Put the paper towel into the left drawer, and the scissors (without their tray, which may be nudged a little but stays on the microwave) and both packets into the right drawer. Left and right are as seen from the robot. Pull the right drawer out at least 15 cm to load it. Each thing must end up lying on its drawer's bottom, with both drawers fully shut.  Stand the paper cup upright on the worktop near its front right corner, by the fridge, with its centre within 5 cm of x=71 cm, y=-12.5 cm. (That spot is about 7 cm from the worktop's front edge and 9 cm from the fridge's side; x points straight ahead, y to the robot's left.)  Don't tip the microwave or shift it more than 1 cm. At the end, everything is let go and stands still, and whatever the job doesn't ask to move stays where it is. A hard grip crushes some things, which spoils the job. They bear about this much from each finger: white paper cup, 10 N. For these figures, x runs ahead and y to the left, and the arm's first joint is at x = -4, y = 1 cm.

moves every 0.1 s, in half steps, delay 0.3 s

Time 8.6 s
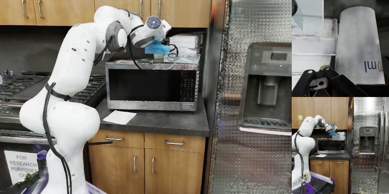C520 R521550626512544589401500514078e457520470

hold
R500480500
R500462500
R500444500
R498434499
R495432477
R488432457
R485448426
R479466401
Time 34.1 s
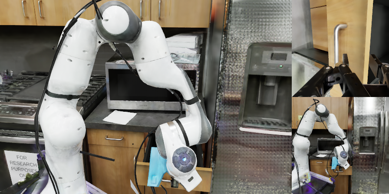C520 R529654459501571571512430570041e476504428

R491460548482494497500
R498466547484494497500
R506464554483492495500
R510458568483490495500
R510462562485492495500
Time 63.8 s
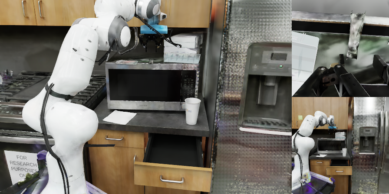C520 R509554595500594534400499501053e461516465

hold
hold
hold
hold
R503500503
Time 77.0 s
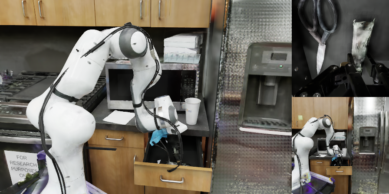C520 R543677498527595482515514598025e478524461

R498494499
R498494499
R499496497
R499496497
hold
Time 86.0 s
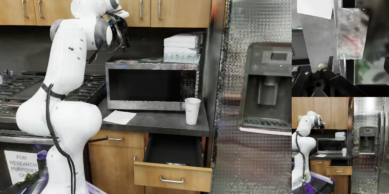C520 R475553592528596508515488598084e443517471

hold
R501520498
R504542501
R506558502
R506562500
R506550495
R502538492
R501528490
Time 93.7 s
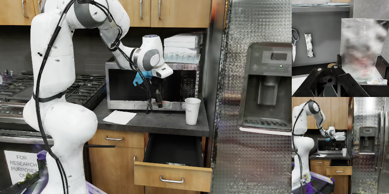C520 R521611529515597517516481597060e449495433

R548548475506496500490
R548554475
R548558480
R551568476
R543554484
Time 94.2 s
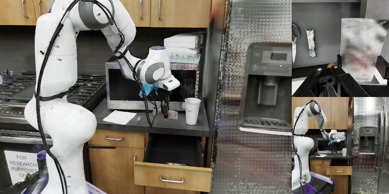C520 R528621523515597520516478596060e453497435

R542562486502498501490
R538568491501498503490
R538578491
R535562496
R533568502497498501490
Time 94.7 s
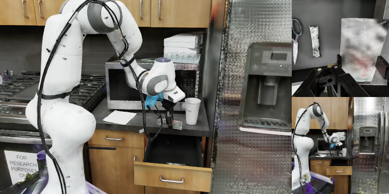C520 R532632518514597520515477596060e458499440

R531574508496498501490
R532584510496498501490
R532566512
R531574514496498501490
R529578515493498502490
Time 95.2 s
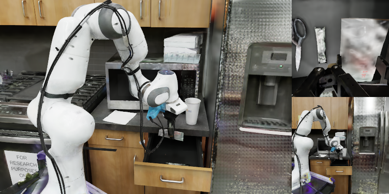C520 R534645514513597519516480597060e464504446

R529582515493496502490
R528570517496496501490
R528564517496496499490
R526556519496498499490
R526548517496498499490
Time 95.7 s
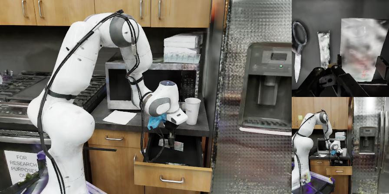C520 R535661513511599514516485597060e471512454

R526542517
R526534517496498499490
R525528514
R525524514
R523522514
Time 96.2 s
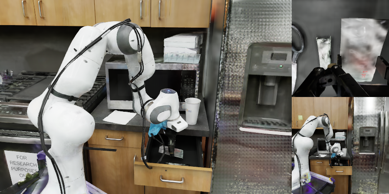C520 R535670513509599511516487598060e475519459

R524522512497498497490
R524522512
R524516512
R526510512
R526504510
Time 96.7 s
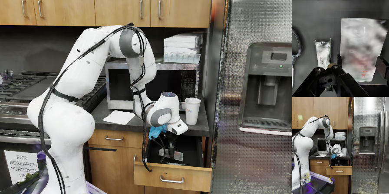C520 R535675514509599510516489598060e476522461

R526500510
R525500508
R525500508
R521502507
R516502503
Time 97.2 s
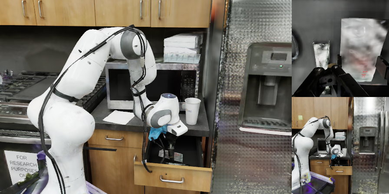C520 R535677514509599510515489598060e477524462

R506502500
R501502498
hold
R496498499
R496498499
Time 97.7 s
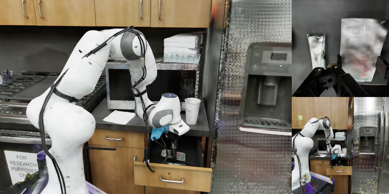C520 R539677515511599509515489598060e477525464

R496498499
R496498499
hold
hold
hold
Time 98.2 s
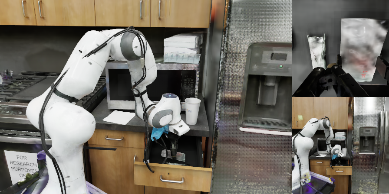C520 R538677515511599509515489598060e477525464

hold
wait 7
R500496500499500502515
R498496499499500502515
R500498500500500500515
R501498498500500500508
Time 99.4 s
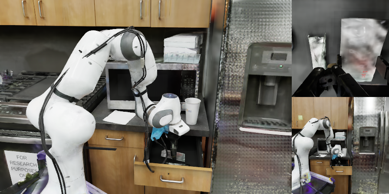C520 R538677515510599509515490598060e477525464

hold
hold
hold
hold
hold
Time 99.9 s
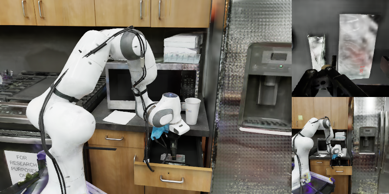C520 R538676516510599509515490598075e476525464

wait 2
R501454498503500499500
R501406498506500500500
R498362493509500499500
R492332485511500499500
R481354454511500504500
R472390428511498505500
R468424408508498507500
R472458428505498504500
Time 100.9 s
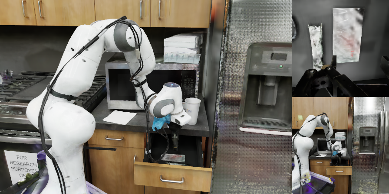C520 R540660516511599513515485598075e472515456

R472478428505496506460
R470490430506496506460
R469494419508496507460
R479494433507498504460
R481490427505498504469
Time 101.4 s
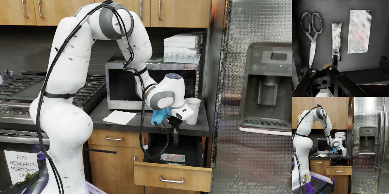C520 R536648502507598517514482597066e466504443

R482488425505496504478
R478488418507496504488
R481488433505498504500
R482488429505498504500
R480488429505498504500
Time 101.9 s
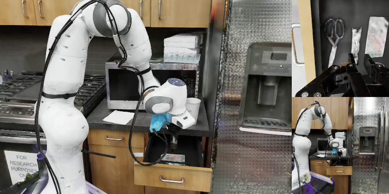C520 R532649488502598520513480597021e465501435

R479488420507496504500
R485488434505498504500
R487488429505498504500
R485488426505498504500
R483488413507498504500
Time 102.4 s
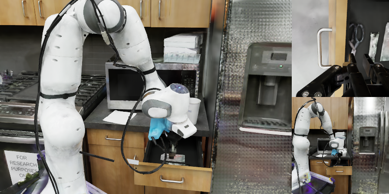C520 R528649473497597523512478597020e463498429

R489488427505498504500
R492502426507500504500
R491514428509500505500
R489528421508498507500
R496524438507500504500
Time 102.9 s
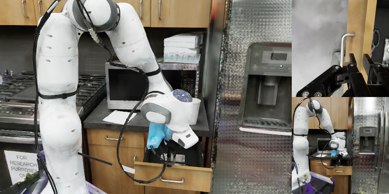C520 R524649459492596526511475596020e460496424

R503548457507500504500
R508572480508500507500
R510592488508500509500
R518588491506500508500
R525586495504502508500
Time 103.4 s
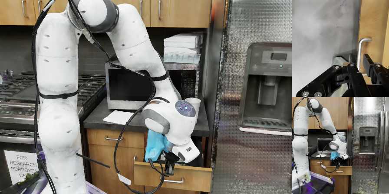C520 R521652449488594532511469594020e463497421

R527578500505502506500
R525570506505502504500
R523562505
R522554505503502503500
R522546503
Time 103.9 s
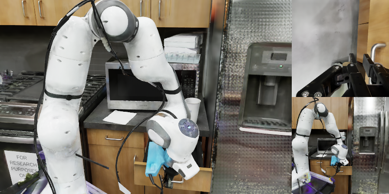C520 R520665447483592536512465593020e475503424

R522540503
R520538502502502501500
R518536502
R517538499501502503500
R517532499
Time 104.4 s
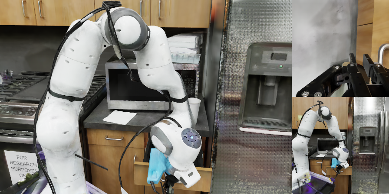C520 R520671448482590538513463592020e483508425

R517528499
R517522499
R515518498
R515516498
R515514498
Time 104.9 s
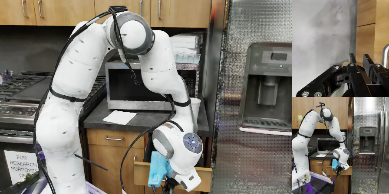C520 R521674449480590539513462592020e486510425

R514514496
R509512497
R506510495
R503506497
hold
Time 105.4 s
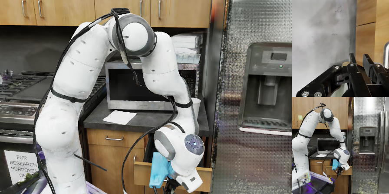C520 R522675449480589540514462591020e487511425

hold
hold
R499496497
R498496499
R496496499
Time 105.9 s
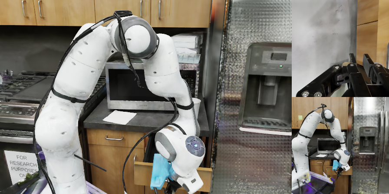C520 R523677449481590540514462592020e489513425

R496496499
R496496499
R496496499
R496496499
R496496499
R496496499
R498496499
R498496499
R500496500
R500496500
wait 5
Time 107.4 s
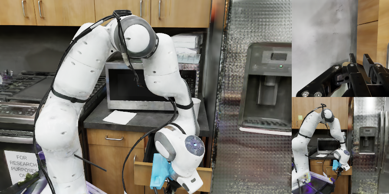C520 R523676448481590539514463592020e488512425

R502500515
R505500531
R510500555503500499500
R514502576
R521504593509502499500
R525506602513504498500
R525508613517504499500
R530510625520504498500
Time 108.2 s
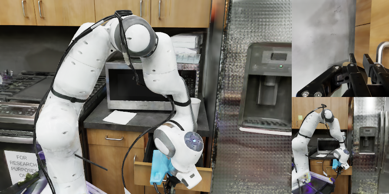C520 R522676454480590539512463592020e488512427

R530510631521502498500
R532510632522502496500
R532512632522500496500
R532512632524500497500
R531512629524500497500
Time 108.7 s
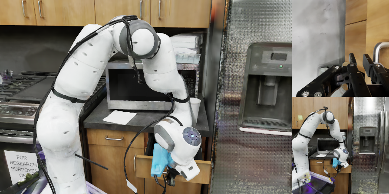C520 R524675470482588544514458589020e489514430

R533512630524500497500
R532512632525500495500
R533512630525500495500
R532512632525500495500
R531512634524500497500
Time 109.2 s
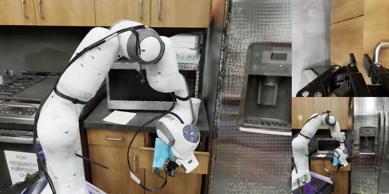C520 R527676488483584552513450585020e492518434

R532512632524500497500
R531512634524500497500
R531512635524502497500
R530512625522502496500
R529512616518502497500
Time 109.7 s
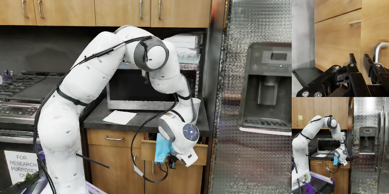C520 R530676505484579559512442581020e495524438

R527510607516502497500
R524510585511502497500
R522510576509504499500
R520510569508504500500
R519510565508506502500
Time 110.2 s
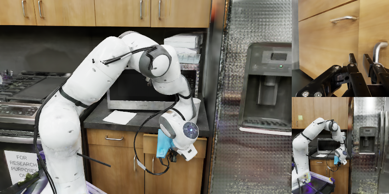C520 R532676521484575565510436576020e497530443

R518510556508506502500
R517510552506504502500
R519510548506504502500
R517510547506504502500
R517510547506504502500
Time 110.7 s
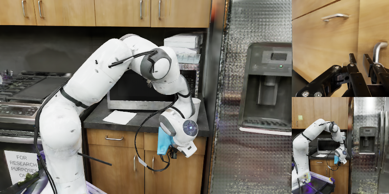C520 R533677528485574566510435575020e497532446

R517510547504504501500
R517510545
R517510539
R515510534
R515508532506502502500
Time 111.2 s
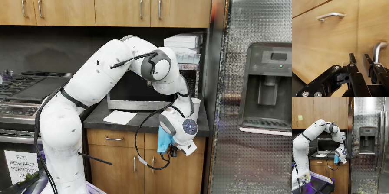C520 R534677532485574566510435575020e497533447

R515508532506502502500
R515508532506502502500
R515508532506502502500
R515508532506502502500
R515508532506502502500
R497500510510500501500
R476492488516496503500
R458482466520494504500
R458482462520494504500
R445476454522494505500
R435470454526492504500
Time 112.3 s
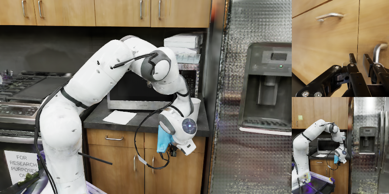C520 R533677533485573566510434575020e497533447

R420466454529490503500
R435472465525492501500
R430476482527490502500
R424478501531488501500
R412480514535486503500
